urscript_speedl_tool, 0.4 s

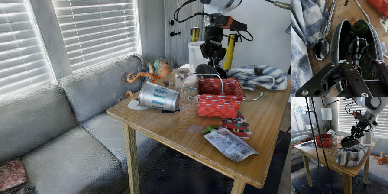R 276 274 750, -11 82 -57, -89 -34 -32, 30. Camera 346, -4 48 88, 100 7 0

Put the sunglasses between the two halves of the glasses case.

speedl(in_tool([0.000, -0.001, 0.000, 0.00, 0.00, 0.00]), a=5)
rq_move(254)
